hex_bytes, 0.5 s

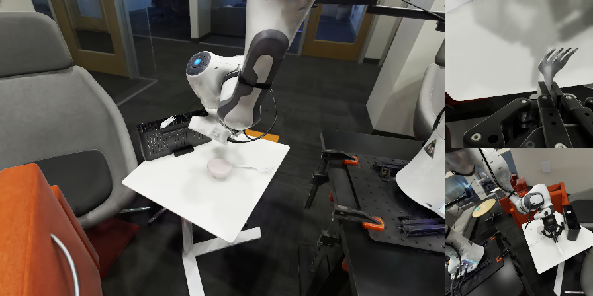R 59 473 715, 32 84 43, -80 0 61, 8. Camera 536, 2 60 80, 100 -3 0

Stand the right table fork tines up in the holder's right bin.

6988635CB8238BB3C6FFB
